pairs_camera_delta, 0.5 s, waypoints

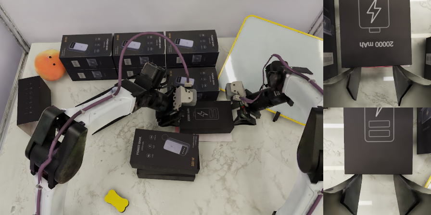R 238 25 872, -72 31 62, -2 -90 43, 51. L 54 29 877, 76 30 57, 0 88 -47, 51. Camera 850, -2 -47 -89

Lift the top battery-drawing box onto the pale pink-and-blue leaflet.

R: position x=-2 y=+22 z=+13 rotation rx=-3.3 ry=-1.7 rz=+0.4 grip=-1 | L: position x=+7 y=+14 z=+10 rotation rx=+0.6 ry=+0.5 rz=+0.8 grip=-1
